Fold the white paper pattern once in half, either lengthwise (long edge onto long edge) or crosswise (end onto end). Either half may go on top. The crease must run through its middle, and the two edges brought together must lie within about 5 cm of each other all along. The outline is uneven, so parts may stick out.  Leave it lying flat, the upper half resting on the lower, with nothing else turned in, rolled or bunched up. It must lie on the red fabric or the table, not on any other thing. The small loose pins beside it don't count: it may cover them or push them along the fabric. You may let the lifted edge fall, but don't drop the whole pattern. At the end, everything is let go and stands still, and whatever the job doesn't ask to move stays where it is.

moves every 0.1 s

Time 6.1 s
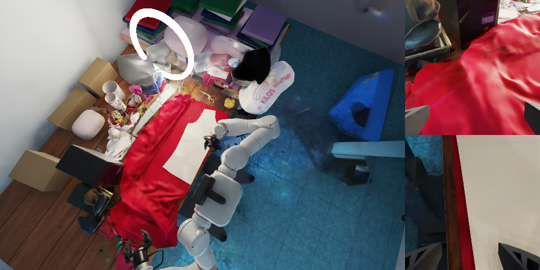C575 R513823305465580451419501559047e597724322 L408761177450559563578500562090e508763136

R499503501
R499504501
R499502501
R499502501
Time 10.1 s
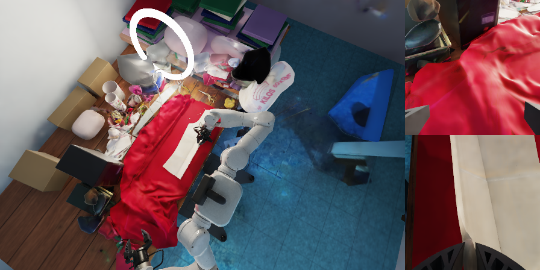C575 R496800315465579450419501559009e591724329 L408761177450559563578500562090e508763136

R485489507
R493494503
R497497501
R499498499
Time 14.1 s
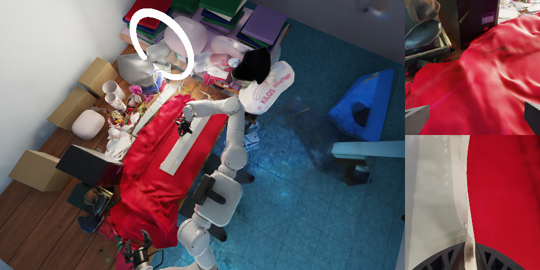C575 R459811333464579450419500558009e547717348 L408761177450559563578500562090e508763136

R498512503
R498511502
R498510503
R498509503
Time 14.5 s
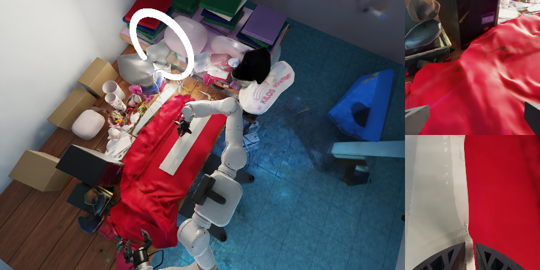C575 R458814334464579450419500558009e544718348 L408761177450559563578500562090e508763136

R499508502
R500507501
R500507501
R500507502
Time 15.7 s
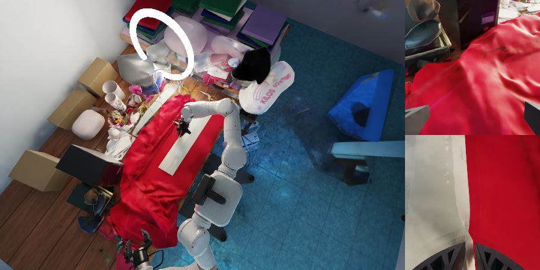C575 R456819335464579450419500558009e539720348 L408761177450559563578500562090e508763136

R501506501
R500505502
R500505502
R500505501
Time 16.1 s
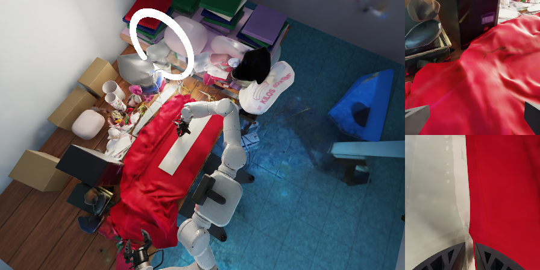C575 R456820335464579450419500558009e538720348 L408761177450559563578500562090e508763136

R501504500
R501503500
R501502501
R501502501
R501502501
hold
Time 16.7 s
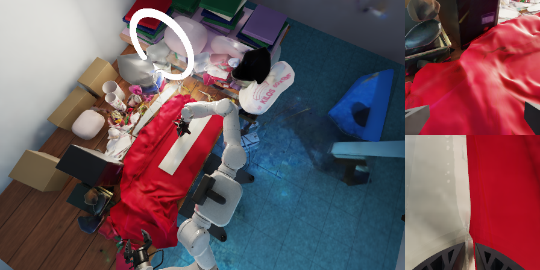C575 R456821336464579450419500558009e538721348 L408761177450559563578500562090e508763136

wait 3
R500500500500500500514
R500500500500500500514
R500500500500500500511
hold
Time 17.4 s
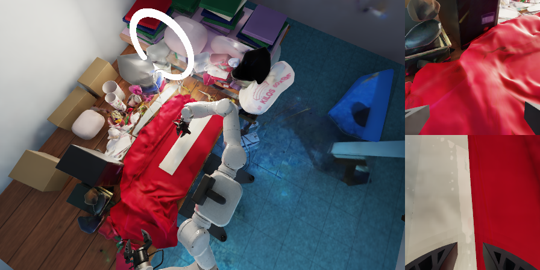C575 R456821336464579451419500558022e538721348 L408761177450559563578500562090e508763136

hold
hold
hold
R500492500500500500516
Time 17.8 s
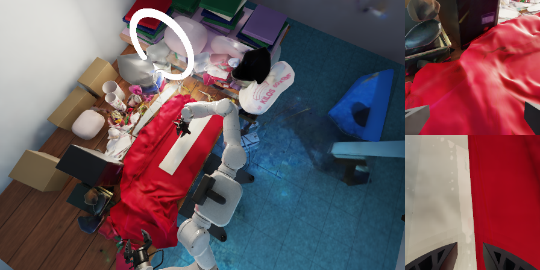C575 R456821335465579450419500558025e539720348 L408761177450559563578500562090e508763136

R500484500500500500516
R506469499501500501526
R511458498501500502518
R522452495502500505527
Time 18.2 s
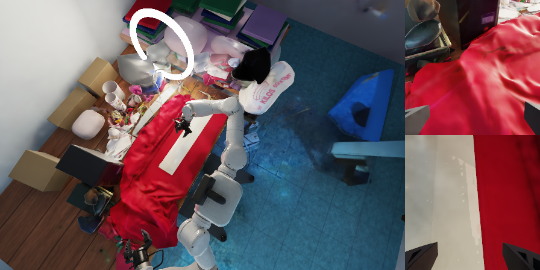C575 R460809335464580452419498558058e549717347 L408761177450559563578500562090e508763136

R531453492503500507519
R540456489503501508527
R542459488504501509518
R543462488504501510510
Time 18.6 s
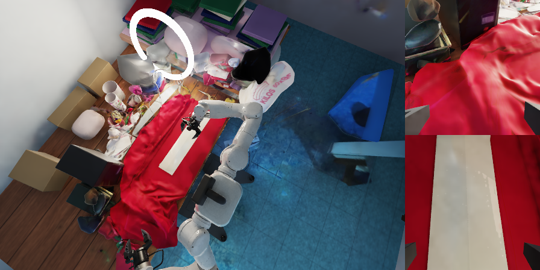C575 R476793331456578456419487557088e577720339 L408761177450559563578500562090e508763136

R543464488504501510500
R535471491503501508500
R526476494502501506500
R513486498502500503500
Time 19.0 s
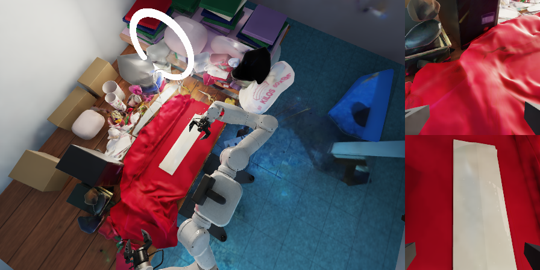C575 R489783327449575459421477557089e594728324 L408761177450559563578500562090e508763136

R504494500
hold
hold
hold
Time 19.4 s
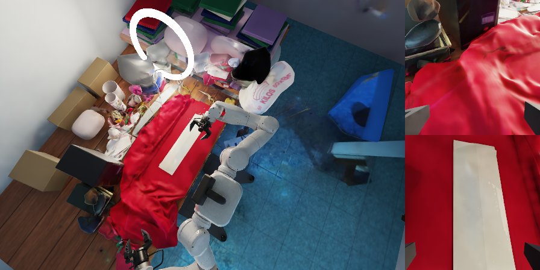C575 R490782327448575459421477557089e595728323 L408761177450559563578500562090e508763136

hold
hold
hold
hold
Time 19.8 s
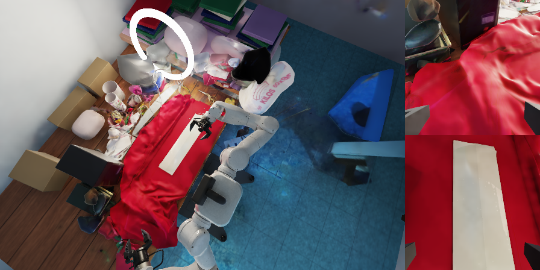C575 R490782327448575460421476557089e596728323 L408761177450559563578500562090e508763136

hold
hold
hold
hold
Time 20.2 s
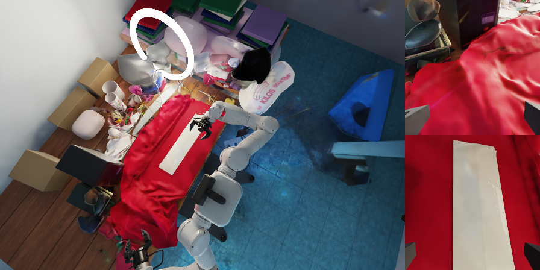C575 R490782327448575460421476557089e596728323 L408761177450559563578500562090e508763136

hold
hold
hold
hold
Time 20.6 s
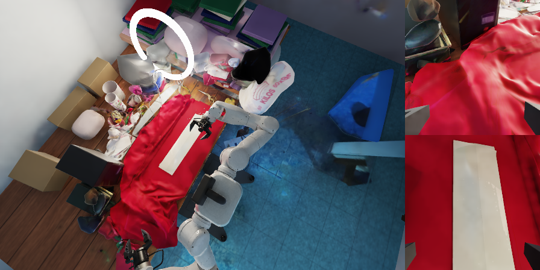C575 R490782327448575460421476557089e596728323 L408761177450559563578500562090e508763136

done
